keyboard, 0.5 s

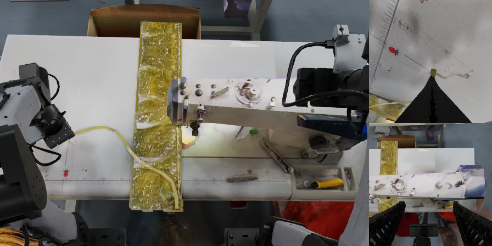R 290 523 298, 1 88 47, 100 -1 -2, 93. L -294 804 291, 0 100 -2, -60 2 80, 0. Camera 845, 4 92 39, 100 -4 0

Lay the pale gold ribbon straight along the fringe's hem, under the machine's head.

L> d5 r2 w11 e7 x1
